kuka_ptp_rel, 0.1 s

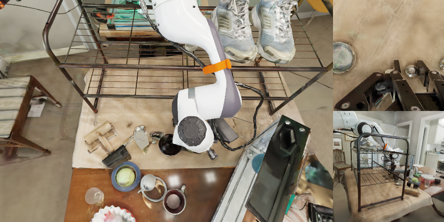R joints 8 73 6 -58 14 123 62, 695 225 18, -18 29 -94, 86 50 -1, 32. Camera 908 65 739, -45 0 -89, 0 100 0

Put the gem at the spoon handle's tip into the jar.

PTP_REL {A1 -0.01, A2 -0.03, A3 -0.01, A4 -0.05, A5 0.01, A6 0.00, A7 0.00}
GRIP(31.4)
